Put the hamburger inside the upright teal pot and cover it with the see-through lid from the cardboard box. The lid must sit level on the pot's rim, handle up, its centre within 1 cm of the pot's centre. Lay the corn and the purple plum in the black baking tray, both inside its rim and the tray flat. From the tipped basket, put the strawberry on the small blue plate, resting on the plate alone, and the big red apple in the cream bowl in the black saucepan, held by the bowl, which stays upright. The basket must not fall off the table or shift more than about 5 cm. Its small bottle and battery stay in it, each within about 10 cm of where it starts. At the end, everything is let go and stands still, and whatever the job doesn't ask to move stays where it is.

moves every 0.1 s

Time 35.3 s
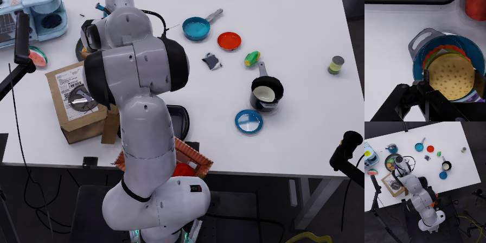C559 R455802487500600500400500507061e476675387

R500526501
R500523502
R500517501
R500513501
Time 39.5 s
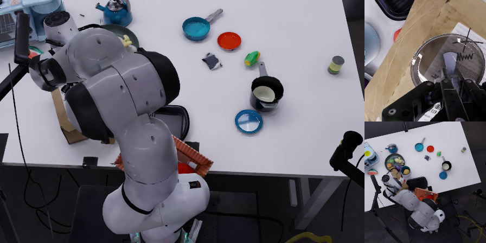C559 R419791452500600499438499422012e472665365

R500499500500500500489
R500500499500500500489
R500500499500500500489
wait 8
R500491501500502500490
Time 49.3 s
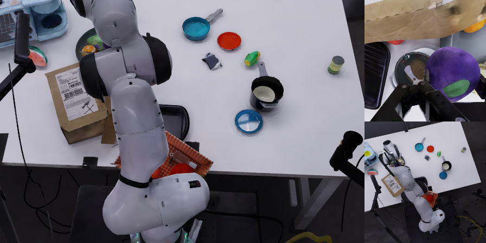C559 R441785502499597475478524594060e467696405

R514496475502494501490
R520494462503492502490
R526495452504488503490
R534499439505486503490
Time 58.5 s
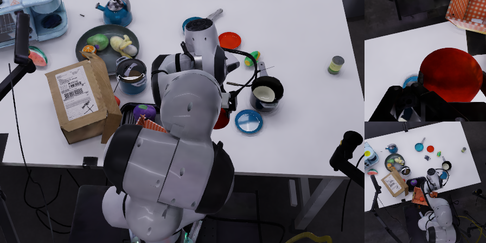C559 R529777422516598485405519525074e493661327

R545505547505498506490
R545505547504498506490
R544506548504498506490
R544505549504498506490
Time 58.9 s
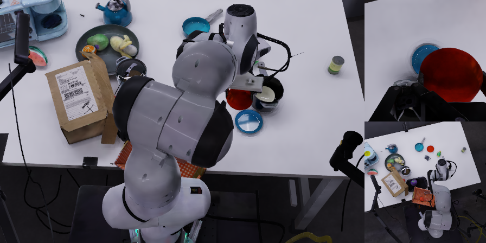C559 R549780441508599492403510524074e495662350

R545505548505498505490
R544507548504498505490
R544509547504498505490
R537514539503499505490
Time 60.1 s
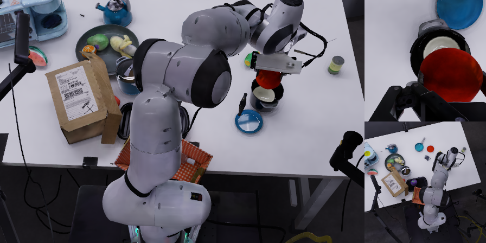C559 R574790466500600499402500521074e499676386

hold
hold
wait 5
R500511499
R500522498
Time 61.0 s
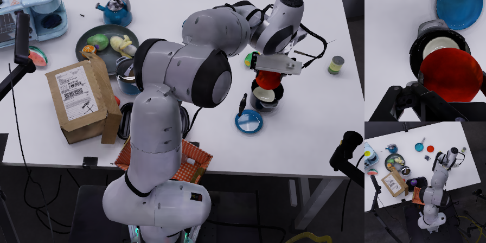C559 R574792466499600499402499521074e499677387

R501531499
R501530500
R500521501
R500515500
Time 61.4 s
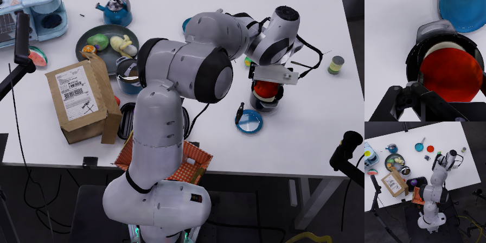C559 R574804466499600499402499521074e500681392

R500507500501500500515
R500503500501500499515
R500500500500500499515
R499499500500500500508
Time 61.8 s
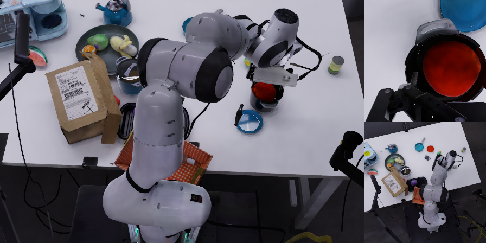C559 R574805466499600500402499521088e501682392

hold
hold
hold
R499489499
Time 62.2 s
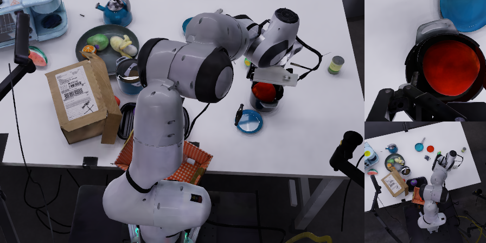C559 R574804466499600500402499521088e501681392

R499479499
R499473505500502500500
R499476510500504500500
R498487525499507499483
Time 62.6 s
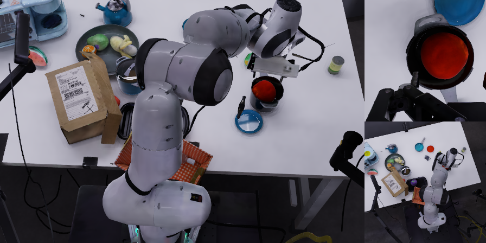C559 R574795469499600501403499525087e500680390

R497494535499509499483
R496503550499513500485
R496507558500517501500
R496509561499517500500
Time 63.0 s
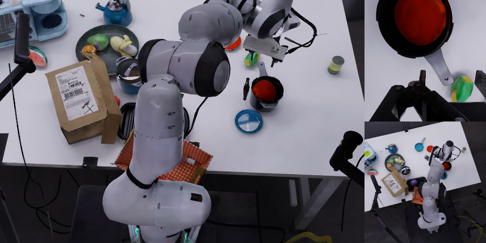C559 R572796490500600500411500545070e501690400

R496509559499517500500
R496508550500514501500
R498507542500510501500
R500504529500506501500
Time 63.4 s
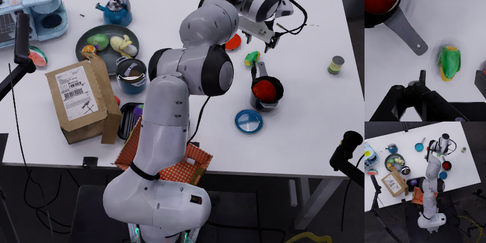C559 R570799509500600500421500561070e505707410

R498502522500503500500
R499501510
R500500503
hold
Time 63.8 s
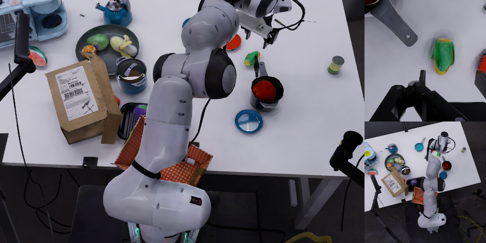C559 R570800513500600500422500563070e507713412

hold
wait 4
R500511499
R499522499
R500535499
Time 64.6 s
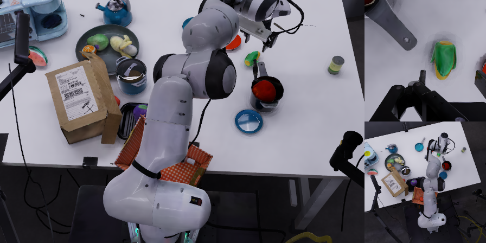C559 R570806512499600499422500563070e507715413

R500539499
R500532499
R500525501
R500516501
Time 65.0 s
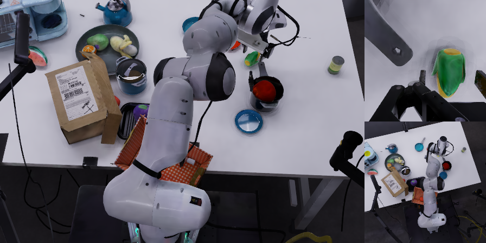C559 R569818512499600500422500563070e507720414

R501513501
R501507501500500500460
R501502501500499500460
R500499501500500500460
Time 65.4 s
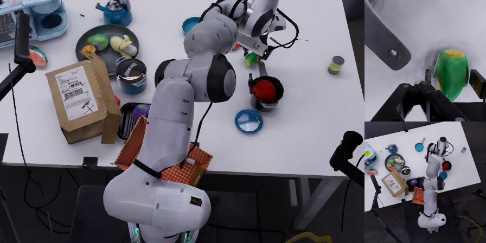C559 R570821512499600500422500562053e508722415

R500500500500500500460
R500500500500500500460
R500500500500500500460
R500500500500500500460
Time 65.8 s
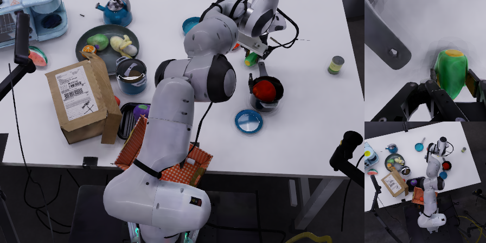C559 R570821512499600500422500562045e508721415

R500500500500500500460
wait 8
R500487500
R500474500
R496463496
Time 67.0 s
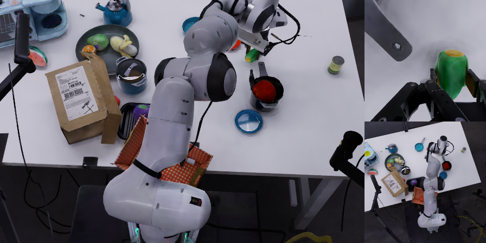C559 R569814512499600500422499562045e507717413

R493463491
R476475476498502499490
R461483463498503499490
R451491454498503499490
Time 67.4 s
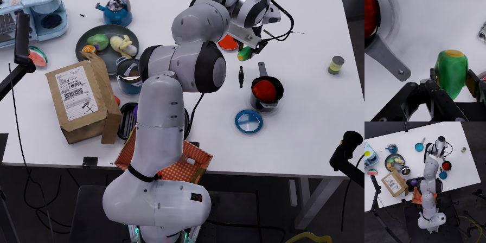C559 R557804502499600498423500564045e498700408

R451495452498503499490
R454499452498504499490
R453500453498504499490
R452499453498504499490
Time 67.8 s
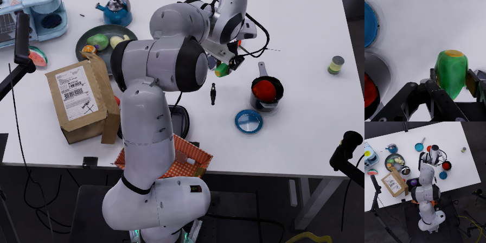C559 R536803483498600494427503568045e486682395

R453498453497505499490
R454498453497505499490
R453498454498504499490
R453498454498504500490
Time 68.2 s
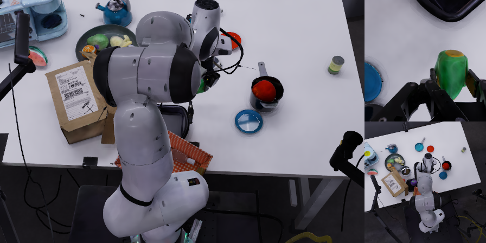C559 R515802465498599489431506572045e482670379

R453499453498504500490
R455503455498503499490
R456507456499503499490
R467518465
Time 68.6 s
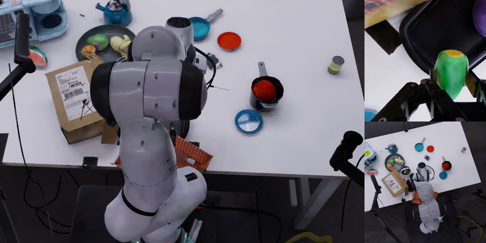C559 R495804447497599487434508575045e483664366

R479524475500502500490
R493531488
R496531496
R500525499
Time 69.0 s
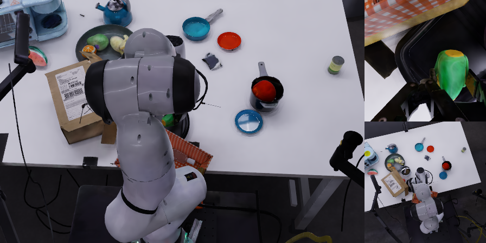C559 R491816441498599486435509576045e480666370

R500517499
R500506500500500501524
R500502500500500500524
R501501500500501500524
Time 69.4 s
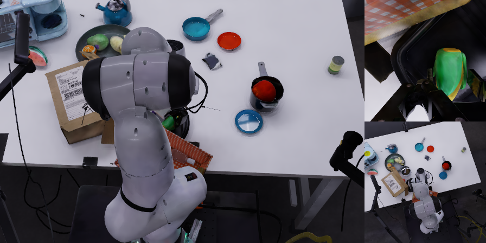C559 R491819441497599486435509575056e478667373

R501501500500501500517
R501501500500500500508
hold
hold
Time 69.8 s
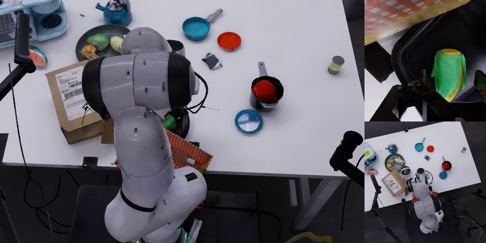C559 R491819441497599486435509576069e479667372

hold
R500488502
R500476503
R501462501
R502457497499499502500
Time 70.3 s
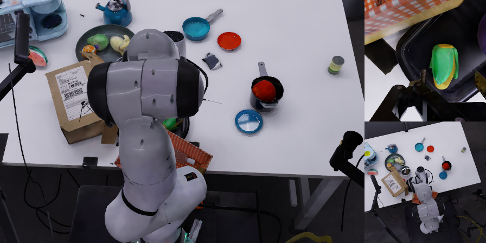C559 R491809442497599487435508575069e484664364

R503454483499497504500
R502450471499495506500
R503449459499494507500
R503451456499493508500
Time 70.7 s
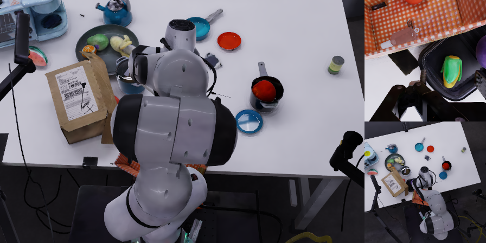C559 R492788430488598485429502570069e497661339

R503461458499493507500
R501468460499494507500
R498481463499495505500
R496490466499495505500
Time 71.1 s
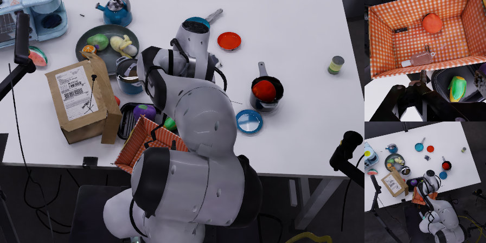C559 R491776415479596482423495564069e505666316

R493506470499495504500
R491516473499496504500
R488531478500496505500
R486540482500495506500
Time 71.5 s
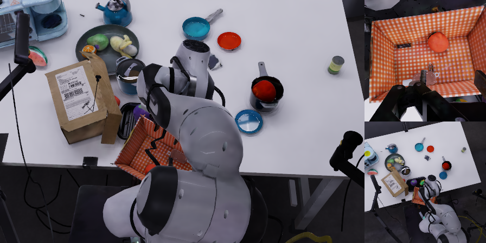C559 R487784404474594480419490558069e507668311

R486544486500496505500
R486541491499496504500
R490529495500497503500
R493520496
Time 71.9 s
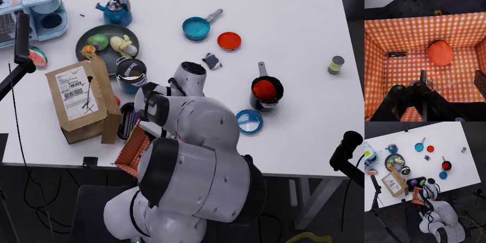C559 R482799400470593478417487555069e507665320

R497507498
R498502498
hold
hold
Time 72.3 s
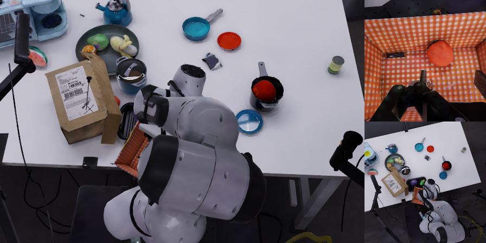C559 R481800400470593478417486555069e507665322

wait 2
R497509496
R494519491500499501500
R492531488
R491535488500499500500
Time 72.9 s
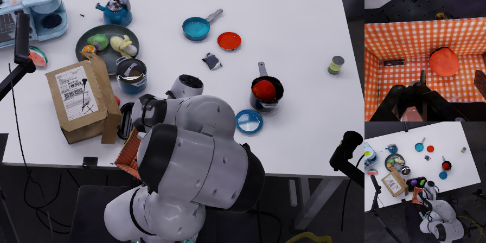C559 R479809396469592477417485554069e506664327

R492530491
R493525495
R495517498
R496514498
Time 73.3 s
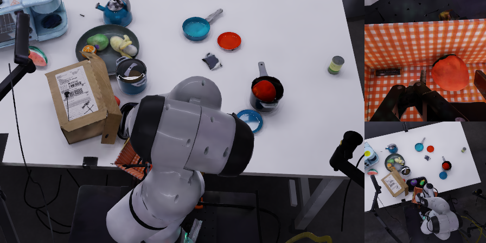C559 R476818393470592477417486553069e503662340

R498507499500500500460
R500502500500500500460
R501500501501500500460
R501500501501500500460
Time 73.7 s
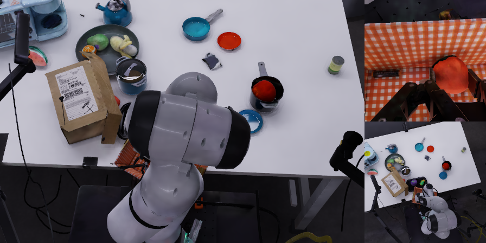C559 R476819393469592477417486553045e502662343

R500500500500500500460
R501500500500500499460
R501500500500500500460
R501500500500500500460
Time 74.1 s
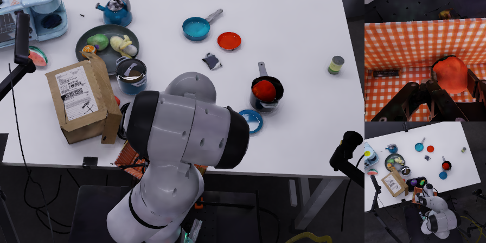C559 R476819393470593477416486553043e501661343

hold
hold
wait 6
R503489503
R507478506
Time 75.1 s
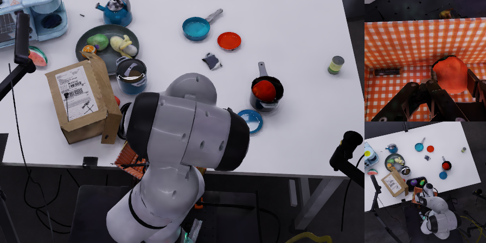C559 R477817394470593477416486553043e502662339

R511463509
R513458508501500499490
R517448511502500496490
R519440514503500495490
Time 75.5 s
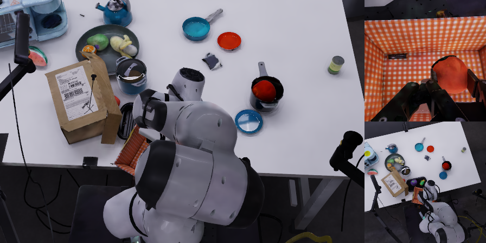C559 R483798399472594480416486552043e506666317

R524439516503500495490
R527445517502500495490
R534462521502499495490
R539472525503499495490
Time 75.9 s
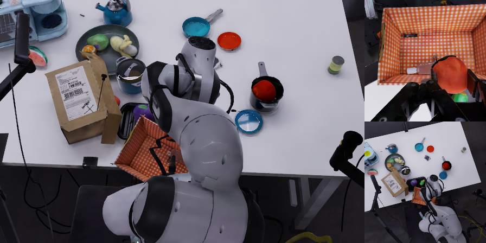C559 R495777407478596484415489551043e505669307

R547492527503500495490
R551504529503500495490
R555518532504499495490
R556524533505499494490
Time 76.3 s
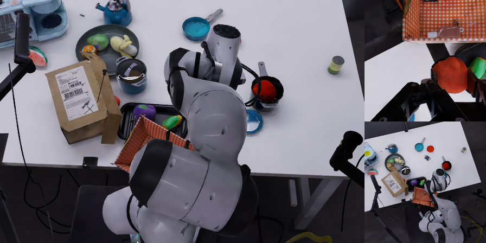C559 R517779419486598489414493550043e503664320

R555527532505500494490
R553526533504500494490
R554525533504499495490
R554526534504499496490
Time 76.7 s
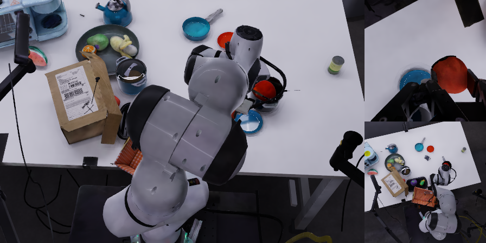C559 R540790432494600495413497549043e499662345

R552530532504500496490
R550533531504500496490
R535537524503499497490
R523538515502500498490
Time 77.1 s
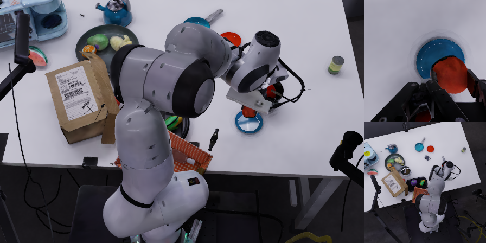C559 R558805442499600499413500549043e489669377

R509533507
R504529503
R500522502
R502517502
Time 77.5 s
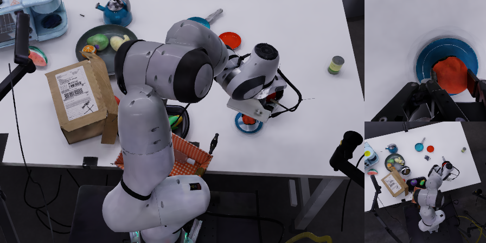C559 R559817443500600499413500549043e489675387

R501506502
R502500501e505499498
R502498501
R502498500
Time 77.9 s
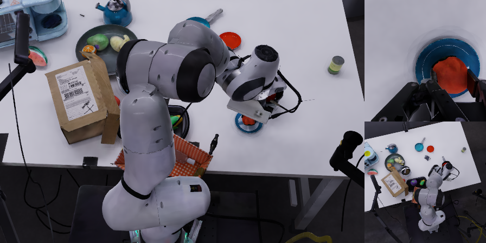C559 R559818443499600500413499549043e491676388

R501498500
hold
hold
hold
